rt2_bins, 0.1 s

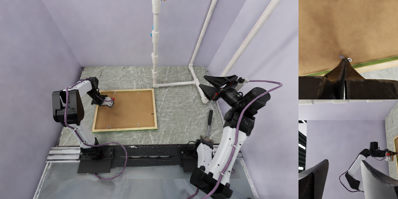R 230 -256 422, 86 50 -1, -1 0 -100, 52. L 329 336 30, -5 -20 -98, -96 28 -1, 0. Camera -123 6 855, 52 -3 -86, -2 -100 2

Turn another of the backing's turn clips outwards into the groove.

0 128 128 128 128 128 128 104 129 129 128 131 128 143 255
